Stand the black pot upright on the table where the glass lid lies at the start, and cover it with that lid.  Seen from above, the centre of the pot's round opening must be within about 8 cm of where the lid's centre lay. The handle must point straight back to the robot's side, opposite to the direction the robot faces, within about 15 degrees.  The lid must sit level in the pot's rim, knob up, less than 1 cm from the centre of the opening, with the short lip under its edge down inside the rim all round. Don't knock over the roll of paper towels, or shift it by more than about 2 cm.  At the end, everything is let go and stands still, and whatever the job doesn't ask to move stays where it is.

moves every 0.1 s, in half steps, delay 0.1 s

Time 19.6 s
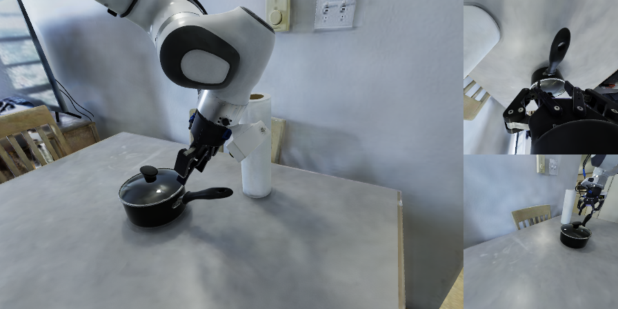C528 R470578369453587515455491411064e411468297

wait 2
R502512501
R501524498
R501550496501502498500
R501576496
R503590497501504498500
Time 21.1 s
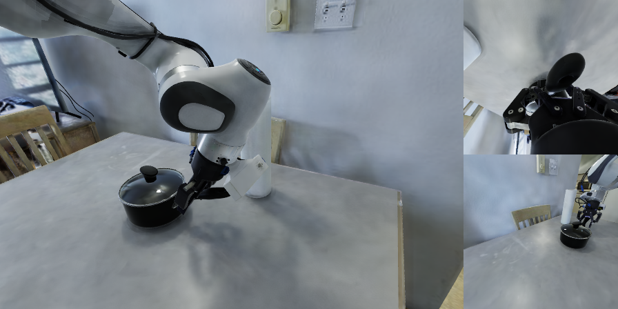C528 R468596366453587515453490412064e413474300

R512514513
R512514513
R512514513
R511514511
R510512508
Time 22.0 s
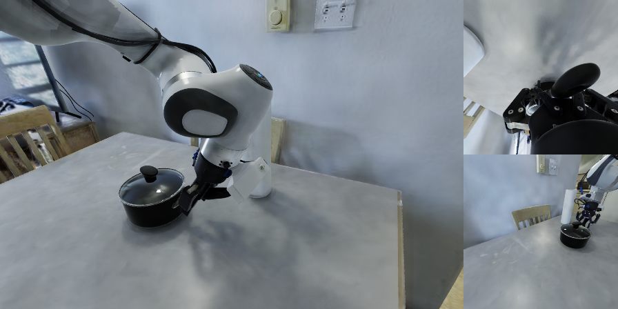C528 R469598368454587517453492412064e415476300

hold
R497500497
R497500497
R497500497
R497498497
R497498497
R497498497
R497498497
R497498497
R497498497
R497498497
R497498497
R497498497
R499498497498500499460
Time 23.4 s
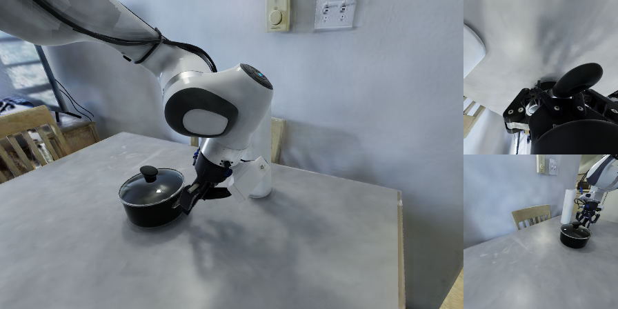C528 R469598368454587517453492412064e415476300

R499498497498500499460
R499498497498500499460
R499496497498500499460
R501496498498500499460
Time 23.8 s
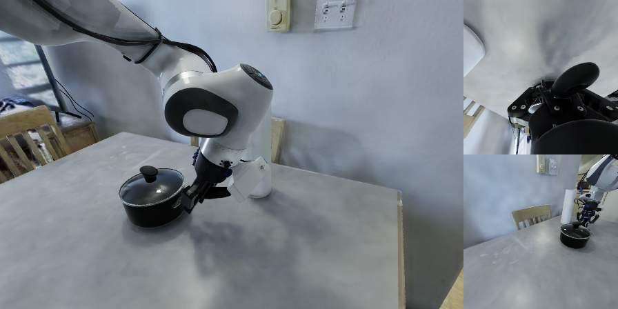C528 R469598368453587516453492412034e415476300

R501496498498500499467
R502488501499500497472
R502480501499500497472
R496452500499502497472
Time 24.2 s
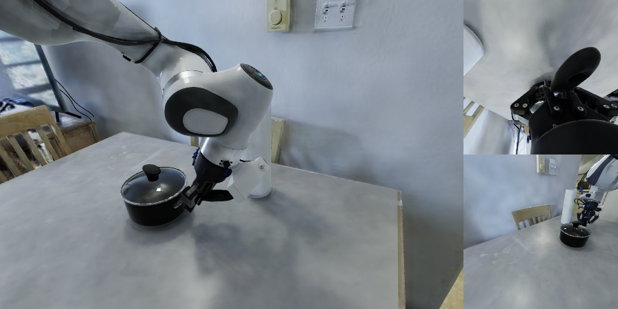C528 R469598368453587516453491412028e414475300

R489426500501504498490
R459414495500522500490
R425408488502538501490
R395424483502552501490
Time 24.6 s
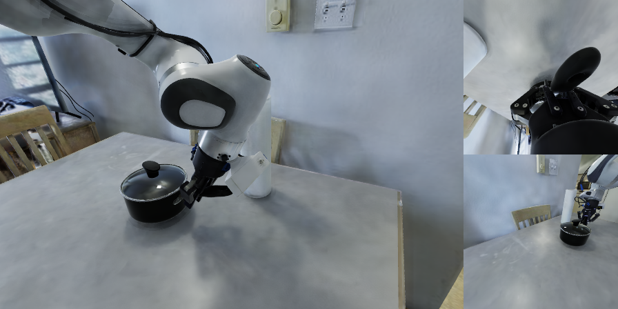C528 R468593367456588517448490415028e411470298

R370440480506560502490
R358454480506564502490
R353460476506566502490
R354462478506566500490
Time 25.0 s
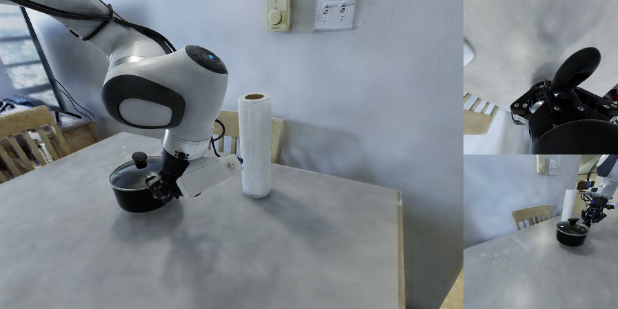C528 R451590366462588528426490433028e400458293

R355458483506568500490
R354456489506568500490
R357454494506568500490
R359454499507566498490
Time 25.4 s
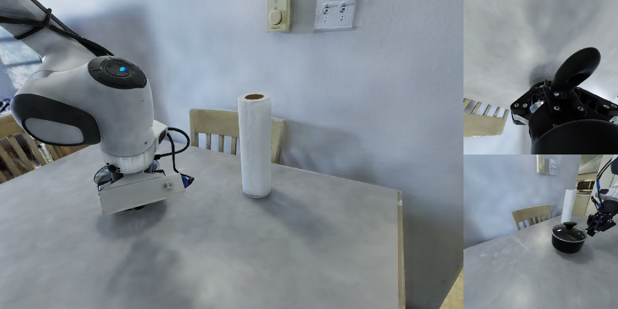C528 R433591364472588537411490456028e390449287

R364454503505566498490
R367454511505566498490
R371454517506566496490
R379456524506564496490
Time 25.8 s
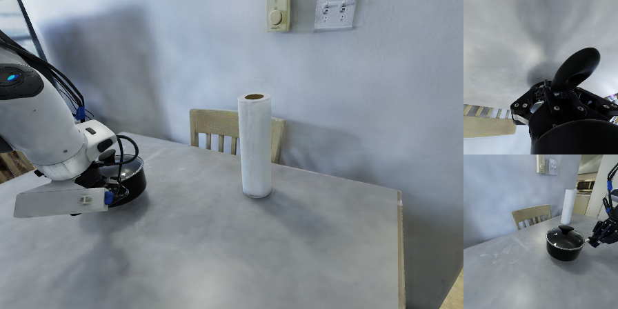C528 R409590366487589545401490491028e378444283

R386458529506560496490
R397460535506558496490
R411460543506552496490
R447464544505536493490
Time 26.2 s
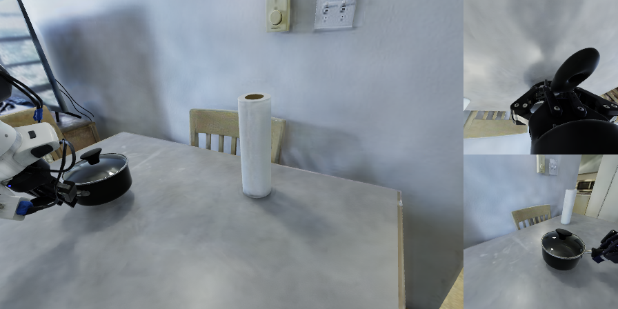C528 R389588367500588547403489520028e369444284

R455472549503534493490
R457478552501536492490
R448482553501538492490
R434482556499536491490
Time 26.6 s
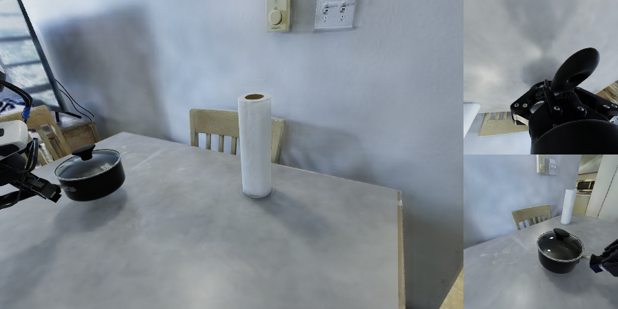C528 R380587372508588547408488538028e360446287

R427490558499528491490
R432500555499524491490
R457516546499518491490
R479530537499512491490
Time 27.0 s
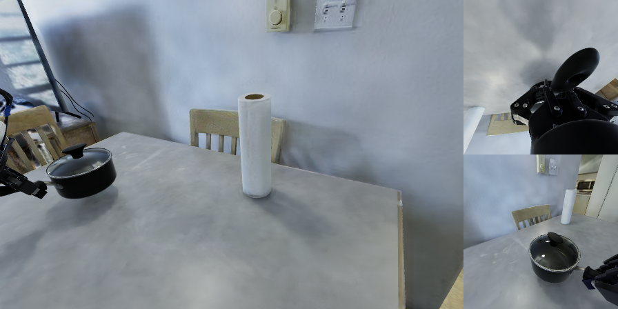C528 R366589377513588546412488547028e347451291

R503534527498510493490
R515534523498508493490
R517524522501506496490
R513516522501506496490
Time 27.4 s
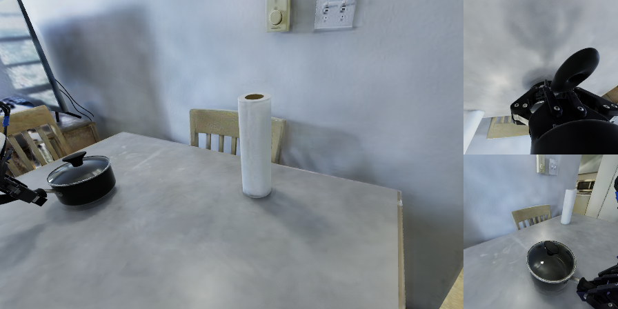C528 R365596378516588545413491548028e341456295

R511506521503504497490e476516506
R507500520e478512502
R507500516
R505500508
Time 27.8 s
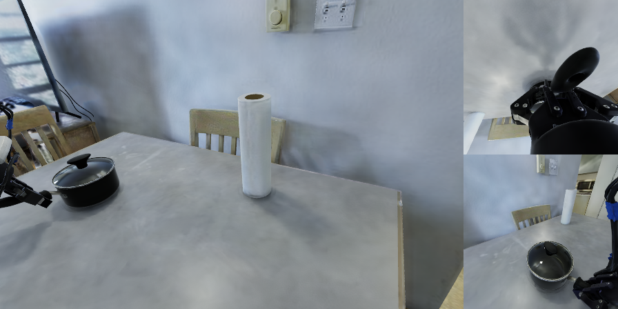C528 R366598380517588545414490550028e338458297

R506498507
R507498505
R507498505
R507498505
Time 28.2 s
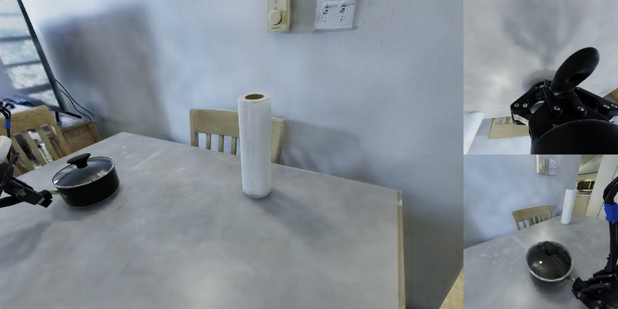C528 R366598380517587546414491550028e337459296

R507498503
R506498502
R506498502
R506498502
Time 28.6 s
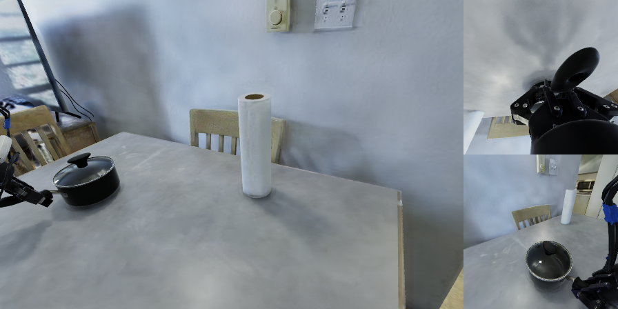C528 R366598380517587546414491550028e337459296

R504498501
R504498501500502500535
R502498501500502500535
R502498501500502500535
